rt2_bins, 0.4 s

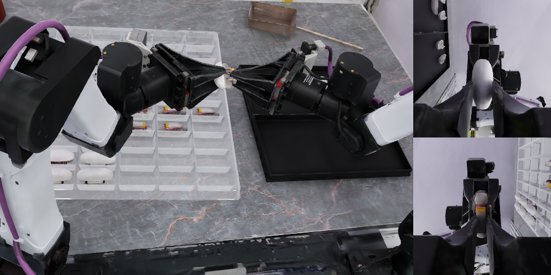R 296 -19 179, 57 82 -3, -4 -1 -100, 13. L 296 23 178, 57 -82 -3, 4 -1 100, 22. Camera -266 190 713, 61 -20 -77, -12 -98 16

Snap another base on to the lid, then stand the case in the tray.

0 127 129 128 129 127 128 151 128 128 129 128 125 129 255
